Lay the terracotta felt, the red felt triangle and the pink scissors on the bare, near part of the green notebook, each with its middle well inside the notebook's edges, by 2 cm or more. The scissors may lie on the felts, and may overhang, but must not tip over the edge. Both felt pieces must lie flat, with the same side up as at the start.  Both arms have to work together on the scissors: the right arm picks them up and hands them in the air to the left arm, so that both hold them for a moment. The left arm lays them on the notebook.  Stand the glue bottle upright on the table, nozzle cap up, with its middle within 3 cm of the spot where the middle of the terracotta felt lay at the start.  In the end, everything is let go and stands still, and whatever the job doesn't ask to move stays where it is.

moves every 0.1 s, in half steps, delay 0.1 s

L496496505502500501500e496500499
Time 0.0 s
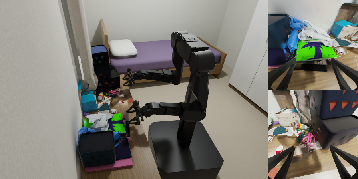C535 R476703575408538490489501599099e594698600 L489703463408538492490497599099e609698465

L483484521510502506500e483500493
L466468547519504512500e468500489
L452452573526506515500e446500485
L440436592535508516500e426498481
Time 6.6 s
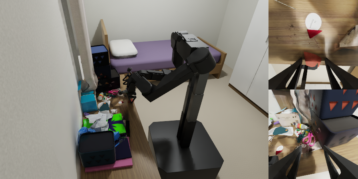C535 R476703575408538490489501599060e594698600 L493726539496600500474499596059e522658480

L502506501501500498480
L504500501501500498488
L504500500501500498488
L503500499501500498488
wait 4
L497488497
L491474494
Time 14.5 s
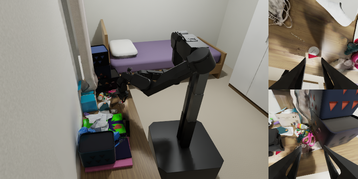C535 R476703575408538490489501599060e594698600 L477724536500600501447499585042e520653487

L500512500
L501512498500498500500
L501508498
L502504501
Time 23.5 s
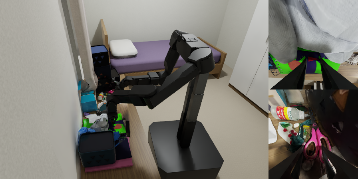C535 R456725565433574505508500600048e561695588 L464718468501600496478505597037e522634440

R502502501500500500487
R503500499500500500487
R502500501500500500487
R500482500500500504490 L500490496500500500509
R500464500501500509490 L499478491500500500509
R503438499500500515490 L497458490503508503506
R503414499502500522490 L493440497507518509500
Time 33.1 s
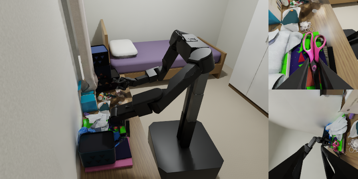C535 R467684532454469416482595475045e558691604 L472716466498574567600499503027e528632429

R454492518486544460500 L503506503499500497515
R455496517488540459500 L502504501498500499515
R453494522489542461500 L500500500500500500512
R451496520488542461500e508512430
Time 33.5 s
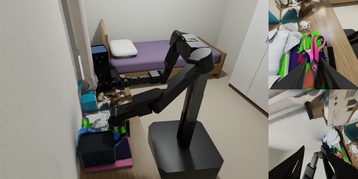C535 R455686535423485438505595470045e563695596 L473717467499575567600499503039e528632430

R454500518490540460500e498508424 L500488496
R451496521493542458500 L497476492
R451496526506536457500 L496454483
R454498525514530458500 L498442473
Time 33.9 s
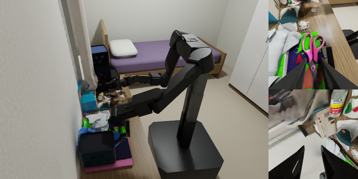C535 R447691538408515465528588463045e562696583 L474717467500575566600497503040e528632429

R466510527523522458500 L498416456
R475524525529516453500 L503404449
R479532526532514452500 L505418461
R477536521532514452500 L502436473
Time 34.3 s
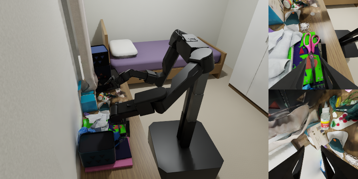C535 R442695543415550485552581473045e551691575 L475705459500575566600496504040e532625422

R480552518531512448500 L501460492e508468486
R485560516530510445500e419444477 L496474499e500474494
R484566519529510447500e420438486 L499486491
R480572518527508448500 L501492492
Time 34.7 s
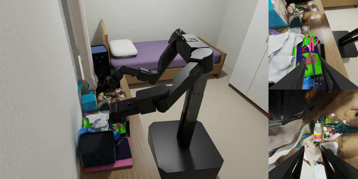C535 R439702548436577509575564484045e536682570 L475699458500574567600497504040e533621420

R483570515516504465500 L498488493
R488564502505500483500 L498490493
R503552510504500491500 L498490493
R509536514506500490500 L500494496
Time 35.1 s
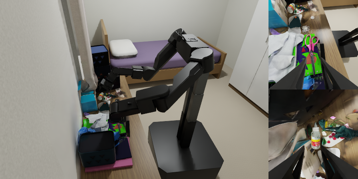C535 R434711549450585516584552485045e526673568 L475699457500575567600497504040e533620419

R504514517506500496500
R500510515
R500510515
R502510516505500498500
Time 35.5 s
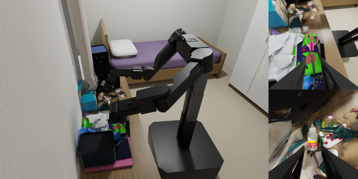C535 R435713548451586516585551486045e526673568 L476698457499575567600498504040e534620419

R501508513
R499506514
R499504513
R499500508
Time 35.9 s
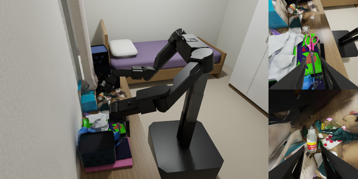C535 R435714550452586517586550487045e526673569 L475698457499575567600498503040e534620419

hold
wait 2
R490510505
R482522508500498500500
R484532513
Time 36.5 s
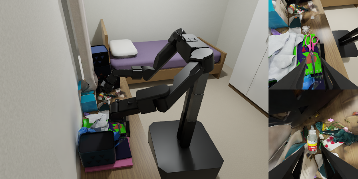C535 R434715550451586517585551487045e525673570 L475698457499575567600498504040e534620419

R486534514
R491534507
R492530503
R497520501
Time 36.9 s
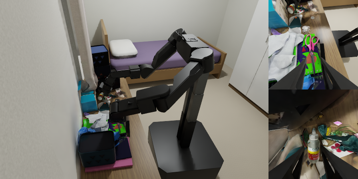C535 R430720552451586517585551487045e522669572 L475698457499575567600498504040e534620419

R501510503
hold
hold
hold
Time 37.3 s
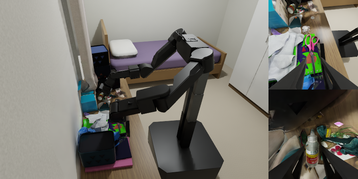C535 R430722552453586517586550488045e521668573 L475698457499575567600498504040e534620419

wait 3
R500500500500500500479
R500500500500500500479
R501500498500500500489
R500500500500500500491
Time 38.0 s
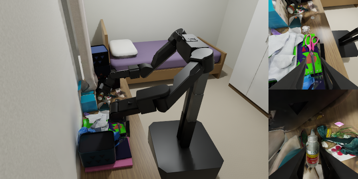C535 R430722553453586517586550488034e521668573 L475698457499575567600498504040e534620419

R500500500500500500491
R501500498500500500491
R503492499
R504482500
R505476498
R501470496
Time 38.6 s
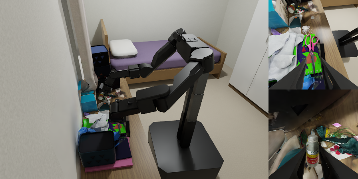C535 R431721553454587518587548489034e521668573 L475698457499575567600498504040e534620419

R503482493
R505498493e507508505
R508504490e505506504
R505504498
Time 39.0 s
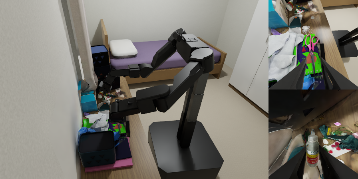C535 R431717553453586518586549489034e521668573 L475698457499575567600498504040e534620419

R504504501
hold
hold
hold
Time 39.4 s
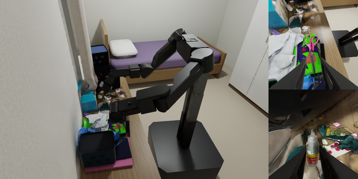C535 R431718553453586518586549489034e521669573 L475698457499575567600498504040e534620419

hold
hold
hold
hold
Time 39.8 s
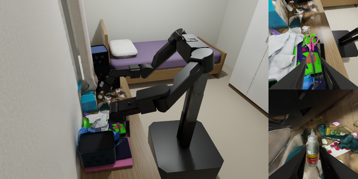C535 R431718552453586517586550488034e522670574 L475698457499575567600498504040e534620419

hold
R509484499504498501490
R520470497507496505490
R536450484516488515490
R552440471522480520490
R562444458528474526490
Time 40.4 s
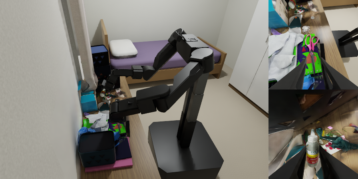C535 R437713554449583523585553497034e528675574 L475698457499575567600498504040e534620419

R566450447531470531490
R569460445533468530490
R571468457536468529490
R563472477538470530490
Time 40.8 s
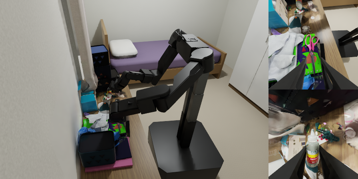C535 R451706545430566527572564527034e540685576 L475698457499575567600498504040e534620419

R560478485538472530490
R559486480537472527490
R558488478537470527490
R555492485537470527490
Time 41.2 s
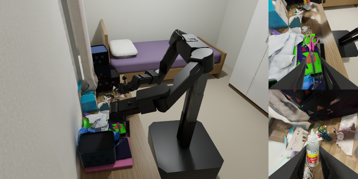C535 R463703542414544527551565557034e547689587 L475698457499575567600498504040e534620419

R552498493537470527490
R550502494538470528490
R550506492539472526490
R549506491537472525490
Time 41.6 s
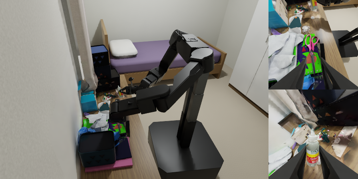C535 R473703541403520516524554581034e549688599 L475698457499575567600498504040e534620419

R549506491537470525490
R549506496537470525490
R545506494537472525490
R544502492537472527490
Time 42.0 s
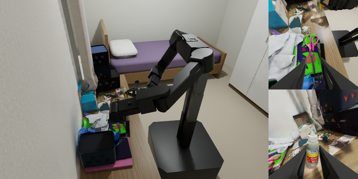C535 R484705540400501499499533594034e547685608 L475698457499575567600498504040e534620419

R539496489538470530490
R529504497535474527490
R522516500532480523490e487486512
R507530498520490514490e503502499
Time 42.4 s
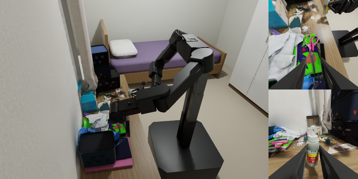C535 R494706537404486477476509597034e545681613 L475698457499575567600498504040e534620419

R494548504509498504490
R491544507506502502490
R494532504506504502490
R489514500
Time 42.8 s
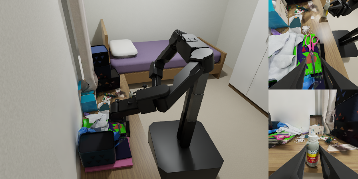C535 R495712538405484472471502596034e546682614 L475698457499575567600498504040e534620419

R490504494
R490502492
R492502493
R492502493
R490502492
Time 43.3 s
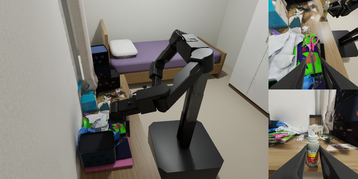C535 R495713539405483472472501596034e546682613 L475698457499575567600498504040e534620419

R494502493
R497502497
R498502499500500500534
R498504499500500500534
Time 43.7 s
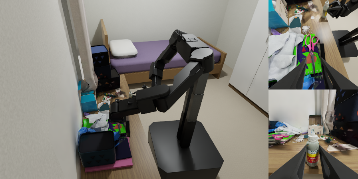C535 R494713538405482473473501596038e546682612 L475698457499575567600498504040e534620419

R499500502500500500524
R501498498500500500505
hold
R501496496
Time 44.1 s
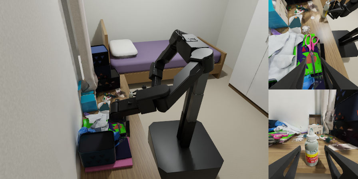C535 R494714538405483473473500596065e546683612 L475698457499575567600498504040e534620419

R501496498
R501496498
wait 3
R517498505
R535496509
R565486515
R579478523
R570478525
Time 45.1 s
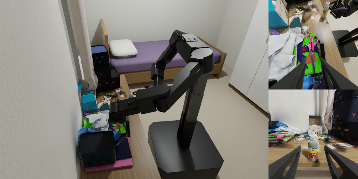C535 R501711539405482475474501597065e549684613 L475698457499575567600498504040e534620419

R554482521
R530486512
R516496508e514500514
R507502509e512500513
